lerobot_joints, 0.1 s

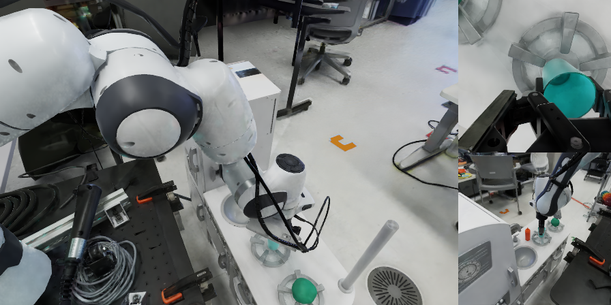R joints 0 69 0 -92 -3 161 -37, 616 2 69, 0 -1 -100, -64 77 0, 47. Camera 320 -346 865, 27 67 -70, 93 -37 0
{"j1.pos": -0.3, "j2.pos": 69.1, "j3.pos": -0.1, "j4.pos": -92.0, "j5.pos": -3.1, "j6.pos": 161.2, "j7.pos": -37.1, "grip.pos": 54}

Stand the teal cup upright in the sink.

{"j1.pos": -0.1, "j2.pos": 60.1, "j3.pos": 0.3, "j4.pos": -100.3, "j5.pos": -3.1, "j6.pos": 160.2, "j7.pos": -37.3, "grip.pos": 8}
